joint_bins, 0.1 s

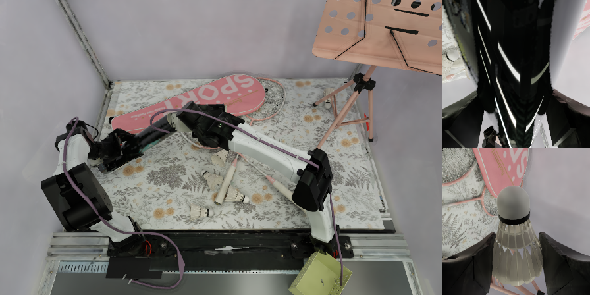R joints 57 115 112 -47 40 -51, 366 32 250, 81 8 -58, 58 1 82, 49. L joints 29 88 61 -53 38 -81, 312 330 136, 42 -47 -77, 90 35 27, 66. Camera -175 -1 955, 51 3 -86, 1 -100 -3

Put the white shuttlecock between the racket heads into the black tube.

131 127 125 135 131 113 82 128 128 128 128 128 128 73
